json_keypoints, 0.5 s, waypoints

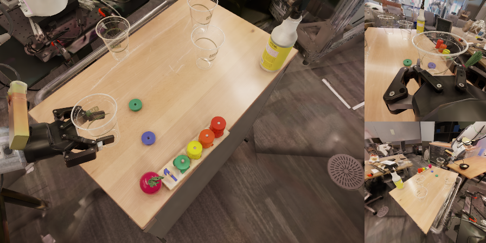R 613 -196 99, 37 88 -28, 93 -35 14, 71. Camera 897 -267 601, -30 34 -89, 74 67 1
{"arm": {"points": [568.0, -302.3, 132.9, 570.4, -180.5, 92.3, 655.1, -212.1, 105.3]}}

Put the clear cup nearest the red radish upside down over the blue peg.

{"arm": {"points": [600.9, -270.3, 153.0, 611.6, -160.1, 88.0, 682.9, -171.9, 143.8]}}
